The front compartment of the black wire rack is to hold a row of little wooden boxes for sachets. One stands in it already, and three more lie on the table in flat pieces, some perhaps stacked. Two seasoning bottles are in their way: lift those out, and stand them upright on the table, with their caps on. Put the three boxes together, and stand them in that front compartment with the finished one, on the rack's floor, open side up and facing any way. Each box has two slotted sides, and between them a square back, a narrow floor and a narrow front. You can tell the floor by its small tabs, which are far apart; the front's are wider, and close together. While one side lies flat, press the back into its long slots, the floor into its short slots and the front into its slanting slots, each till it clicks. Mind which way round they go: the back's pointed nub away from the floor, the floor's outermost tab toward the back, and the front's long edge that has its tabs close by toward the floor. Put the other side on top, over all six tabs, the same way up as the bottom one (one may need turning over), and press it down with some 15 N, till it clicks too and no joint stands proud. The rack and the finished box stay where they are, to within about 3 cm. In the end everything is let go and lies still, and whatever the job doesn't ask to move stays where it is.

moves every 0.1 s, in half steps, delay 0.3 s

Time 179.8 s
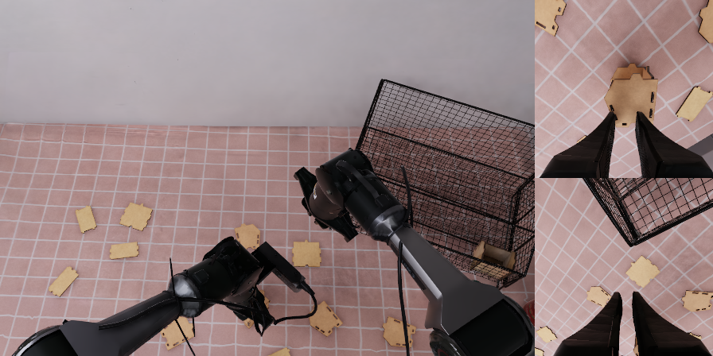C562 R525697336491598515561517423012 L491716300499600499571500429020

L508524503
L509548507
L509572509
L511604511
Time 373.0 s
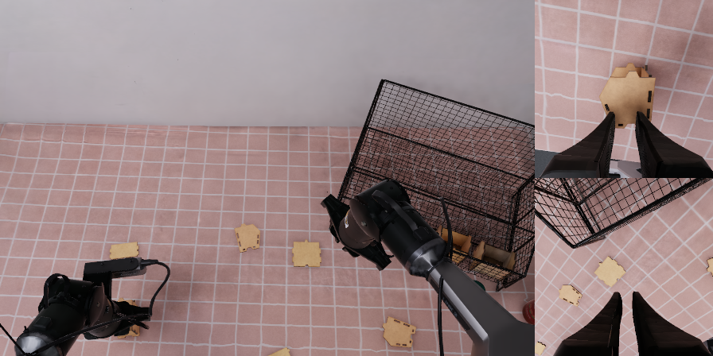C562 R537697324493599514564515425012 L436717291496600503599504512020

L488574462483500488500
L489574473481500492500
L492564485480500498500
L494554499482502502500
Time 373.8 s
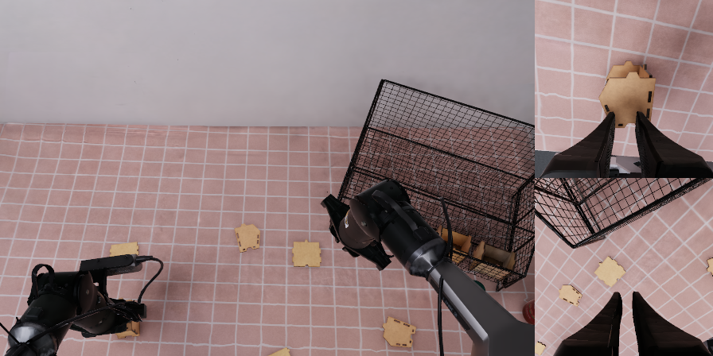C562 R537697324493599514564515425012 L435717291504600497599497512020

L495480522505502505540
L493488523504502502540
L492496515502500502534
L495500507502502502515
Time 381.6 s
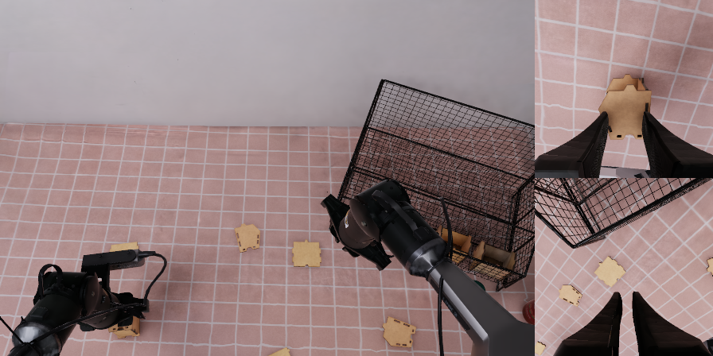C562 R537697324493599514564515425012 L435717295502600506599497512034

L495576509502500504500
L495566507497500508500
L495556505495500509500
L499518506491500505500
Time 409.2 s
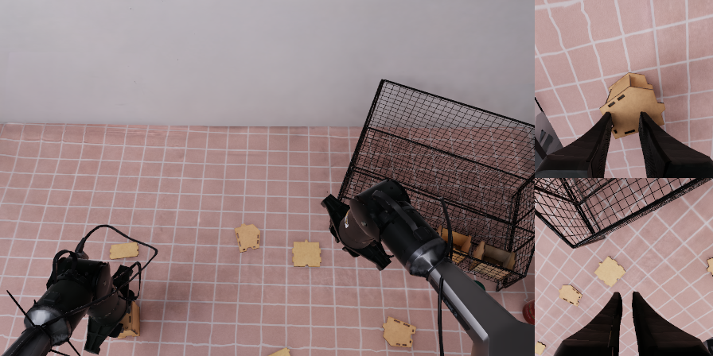C562 R537697324493599514564515425011 L437717294499600495526505597026

L489576491496502502500
L489574495506502501500
L488574503516502498500
L489574509523502497500
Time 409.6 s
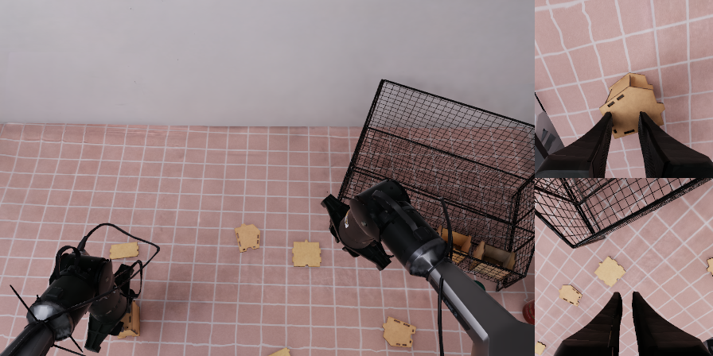C562 R537697324493599514564515425011 L437717294499600494526506596026

L489574511520502498500
L488574513516502498500
L489574511510500499500
L489576511
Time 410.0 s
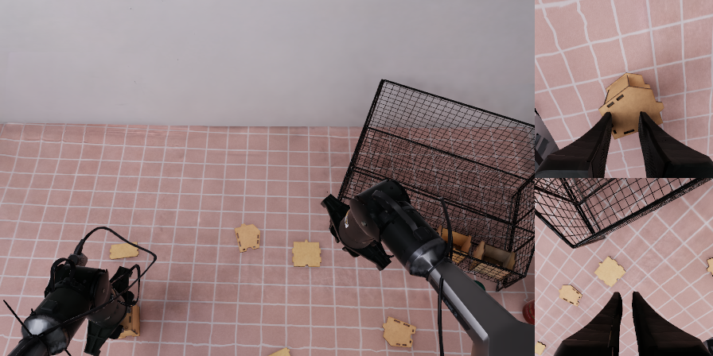C562 R537697324493599514564515425011 L437717294500600503526497597027

L487576505494500503500
L488576497483500504500
L487576490473500507500
L488576482467500508500
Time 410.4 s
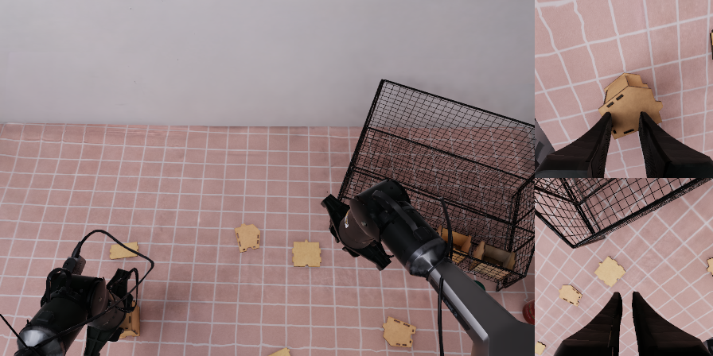C562 R537697324493599514564515425011 L437717294501600506526494596027

L488574482471500507500
L488574480477500507500
L488574484486500502500
L485574488494500499500
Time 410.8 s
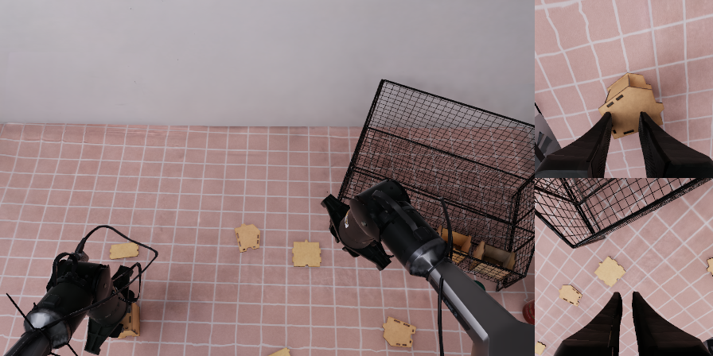C562 R537697324493599514564515425011 L437717294499600496526504596026

L484574496505500495500
L483574506517500490500
L480574512521500490500
L480574518521500492500
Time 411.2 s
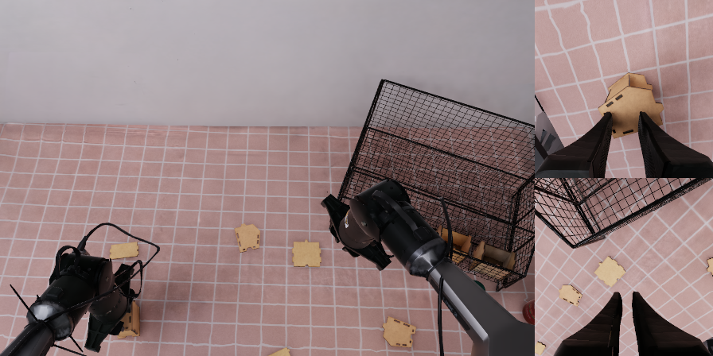C562 R537697324493599514564515425011 L437717294500600495526504596026

L480574516516500498500
L480576516512500501500
L483576510501500506500
L483578506493500507500
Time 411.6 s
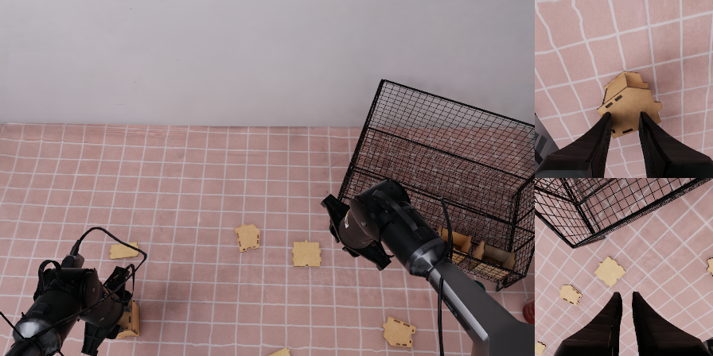C562 R537697324493599514564515425011 L437717294506600504526495597027

L484578496482500512500
L488576486472502515500
L488576482472502517500
L489574478474502515500
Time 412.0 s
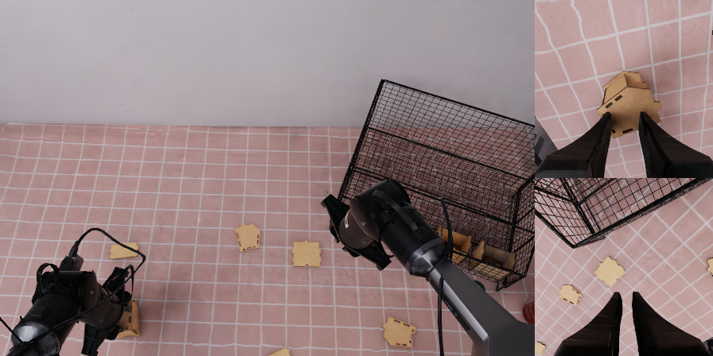C562 R537697324493599514564515425011 L437717294505600502525497597027

L488566480481502510500
L490558483487502505500
L493518491502502500500
L496478500515502496500
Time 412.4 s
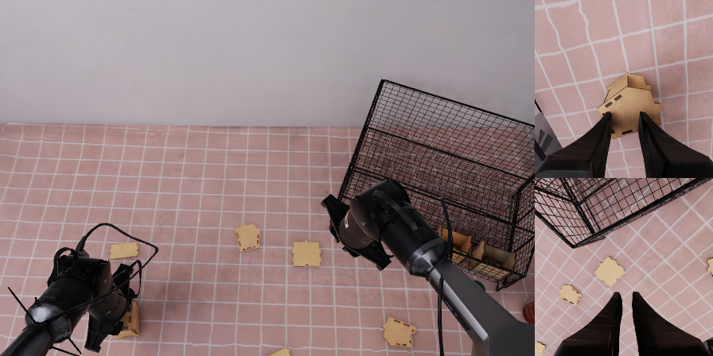C562 R537697324493599514564515425011 L437717295499600495526505597026

L502468496512502497500
L509462493506502499500
L517464490502500500514
L521464492502500498514
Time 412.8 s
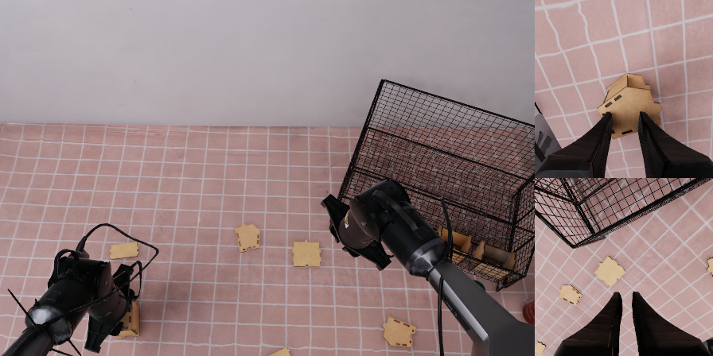C562 R537697324493599514564515425011 L437717294499600498526502596026

L517472496502500498508
L510478499
L506484501
L504484502
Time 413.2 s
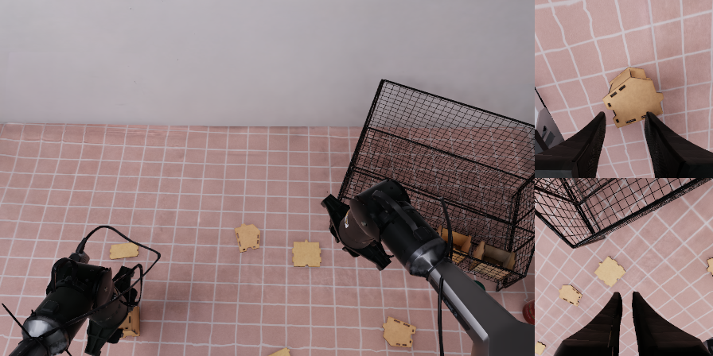C562 R537697324493599514564515425011 L439714293499600499527501596039

L504484502
L504484502
L504488500
L504492500
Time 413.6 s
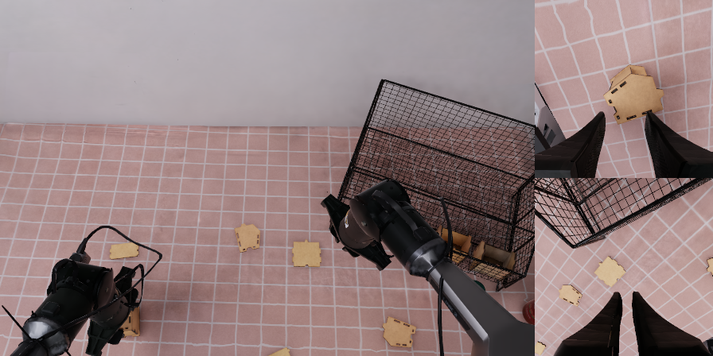C562 R537697324493599514564515425011 L439713293499600499527501596040

L502496500
hold
hold
hold
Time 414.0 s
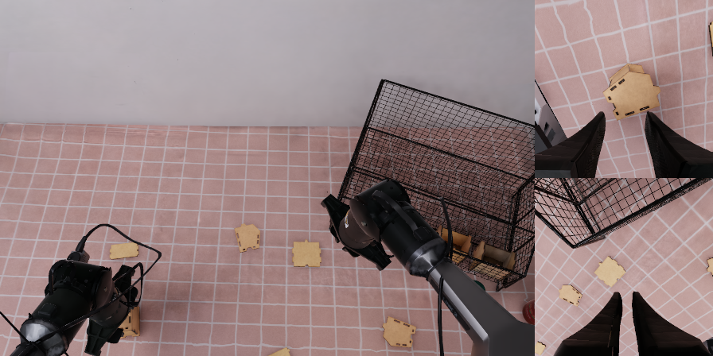C562 R537697324493599514564515425011 L440712293499600500527501596040

L498502502500518500537
L495504505500536500537
L491508511500572500522
L486512514500596500500
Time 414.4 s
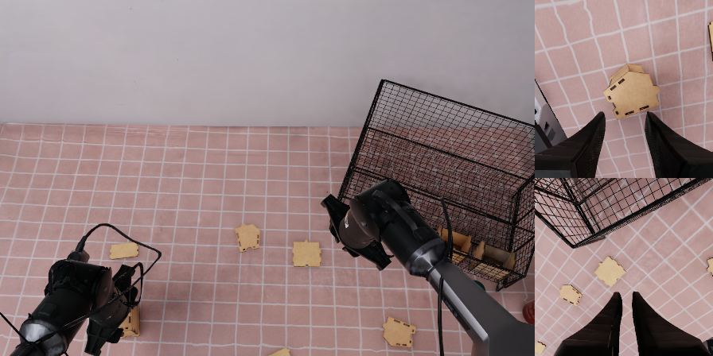C562 R537697324493599514564515425011 L440712293499600500528501596054

L486514518502612500500
L485516520502616500500
L485518520502616500500
L485520520500614502500
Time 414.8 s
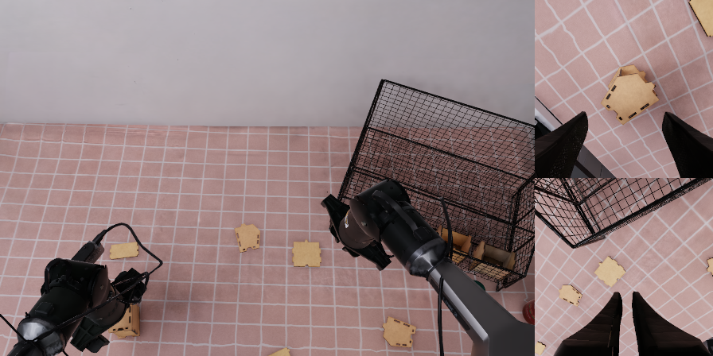C562 R537697324493599514564515425011 L438712294499600499568501573076

L490524517500582500500
L494530513502550500500
L497542510502520498500
L500554504500508498500
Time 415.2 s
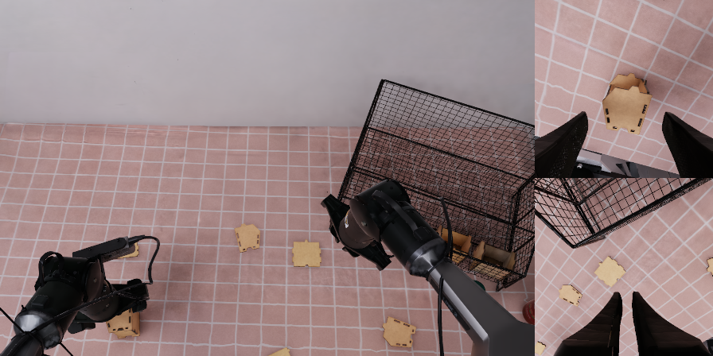C562 R537697324493599514564515425011 L435714296499600499596501526076

L500560502
L500562502
L500562502
L502560500
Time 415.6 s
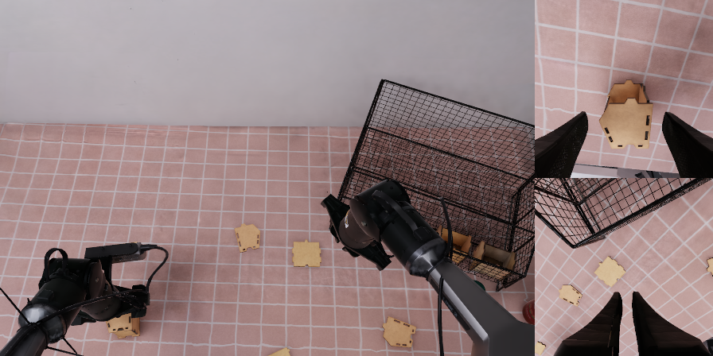C562 R537697324493599514564515425011 L435720297500600499599500511076

L502550500
L502542500
L500530500
L500522498
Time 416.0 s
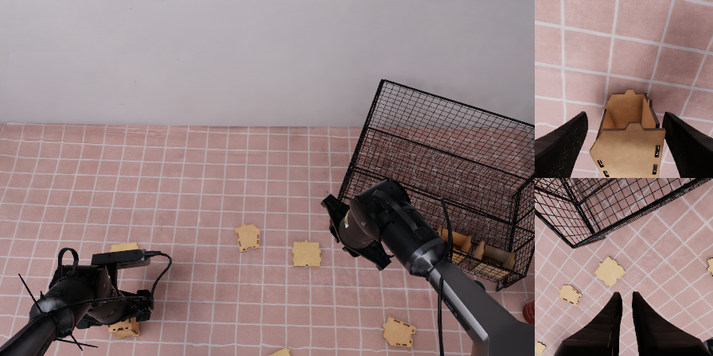C562 R537697324493599514564515425011 L435729297500600499599500512076

L500516496
L500512496
L500510496
L500510496
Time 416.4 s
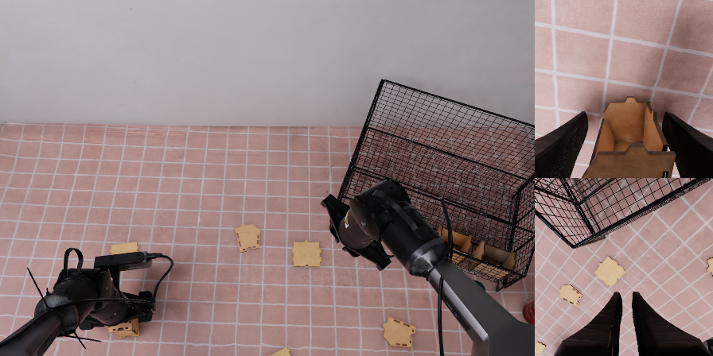C562 R537697324493599514564515425011 L435731298500600500599500512076

L500510496498500500466
L500508496500500500466
L500506498500500500479
L500504498500500500491
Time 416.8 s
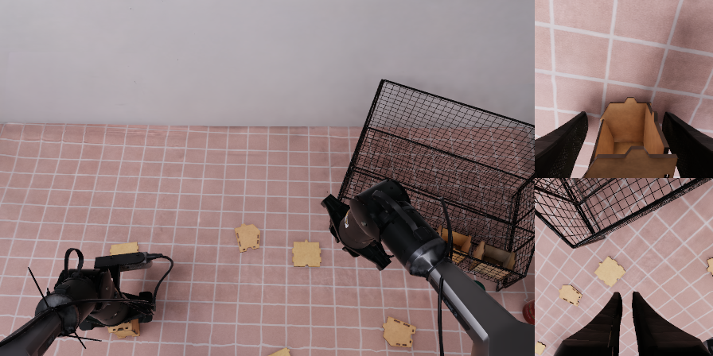C562 R537697324493599514564515425011 L435732297500600500599500512063

L500504498500500500491
L500502498500500500491
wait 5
L500498498
L498488496
L498478496
L497472496
L498468498
L498474500
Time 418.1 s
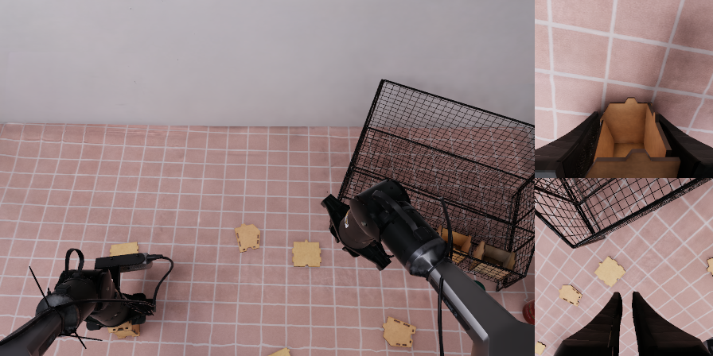C562 R537697324493599514564515425011 L435732297500600500599500512051

L497480506
L497484506
L497486508
L497486506
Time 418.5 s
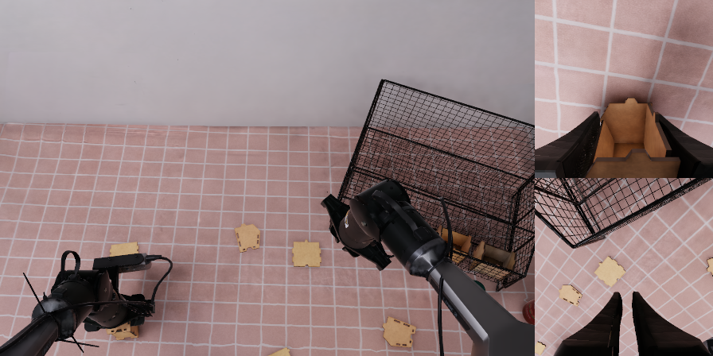C562 R537697324493599514564515425011 L435730296501600499599500511051

L497486508
L497490506
L498494504
L498496502
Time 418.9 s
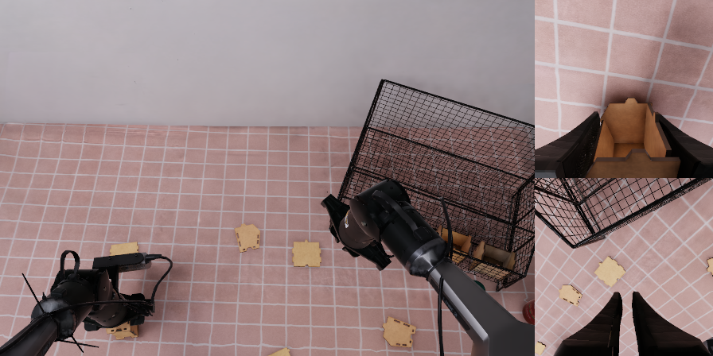C562 R537697324493599514564515425011 L435729297501600500599499511051

hold
hold
hold
hold
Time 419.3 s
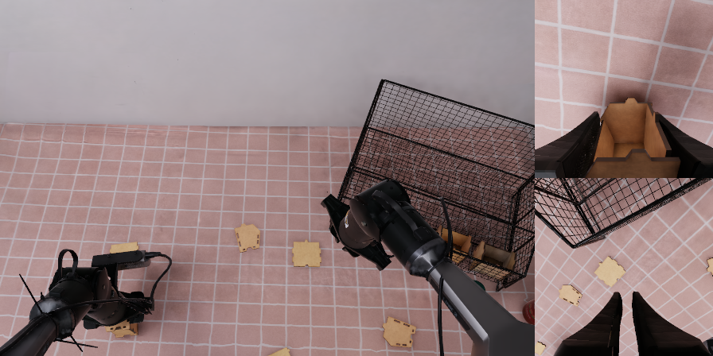C562 R537697324493599514564515425011 L435728297501600500599499511051

L495498475498498502490
L492496449
L489504422
L489514406498498500490
L494524435
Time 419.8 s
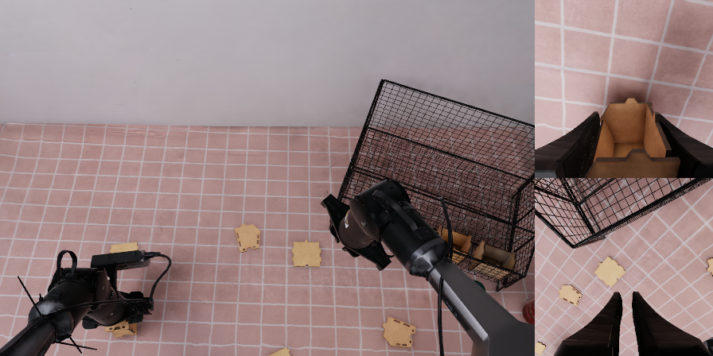C562 R537697324493599514564515425011 L435727295500600501599500511051

L500530466
L503528492
L504524500
L502520498
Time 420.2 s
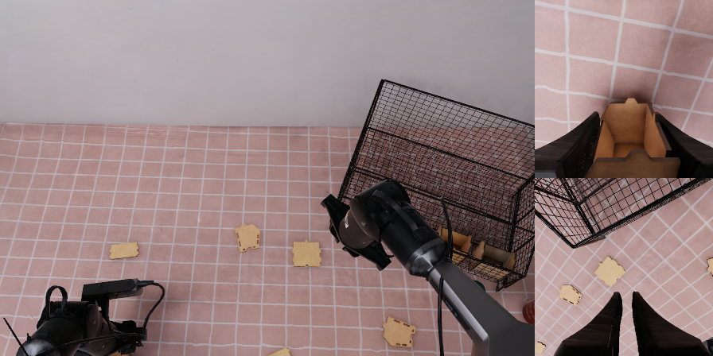C562 R537697324493599514564515425011 L433729283499600499599501512051

L502516496
L505514495
L505512493
L505510493498500498526
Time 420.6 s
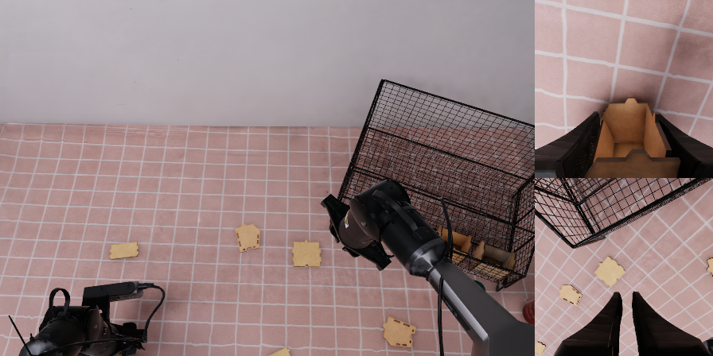C562 R537697324493599514564515425011 L433731284499600501599501512051

L505510493498500498526
L505508495498500498518
L503508494
L502504496
